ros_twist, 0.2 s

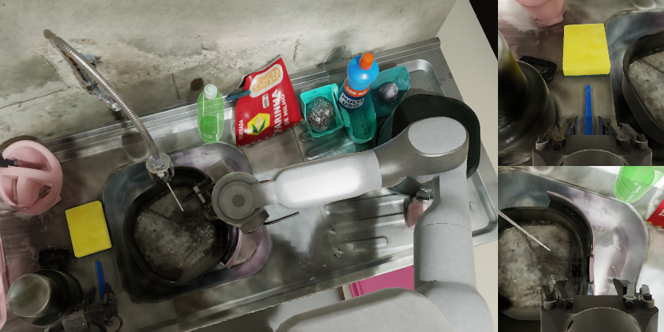R 400 18 51, 23 8 -97, 34 -94 0, 70. L 290 346 16, 57 0 -82, 0 -100 0, 34. Camera 123 40 1238, 28 -8 -96, -28 -96 0

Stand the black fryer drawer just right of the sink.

right_twist: {linear: {x: 0.022, y: 0.012, z: -0.052}, angular: {x: 0.01, y: 0.00, z: 0.00}}
right_gripper: {position: 0.070}
left_twist: {linear: {x: -0.002, y: -0.001, z: 0.038}, angular: {x: 0.00, y: 0.00, z: 0.00}}
left_gripper: {position: 0.034}
